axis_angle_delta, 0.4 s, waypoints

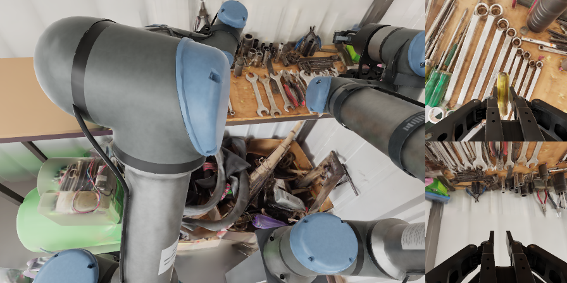R 509 -459 334, 87 -7 -49, 9 100 1, 21. L 602 -112 94, 24 10 -97, 37 -93 0, 21. Camera -60 34 757, 51 -15 -85, -16 -98 7

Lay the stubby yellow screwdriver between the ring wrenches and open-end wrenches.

right position: 0.0 0.0 0.0; rotation: 0.38 0.46 0.80 0.1; gripper: 2.1
left position: 0.0 -12.7 -1.2; rotation: 0.00 0.00 -1.00 15.1; gripper: 0.0
